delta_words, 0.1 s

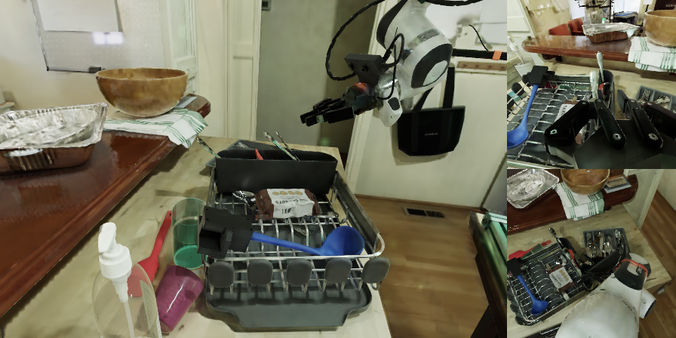R 141 208 690, -92 34 -21, -19 8 98, 27. Camera 454, 2 45 89, 100 -4 0

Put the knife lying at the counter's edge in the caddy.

R right 27 up 52 away 2 tipnear 1 tipright 1 open 1
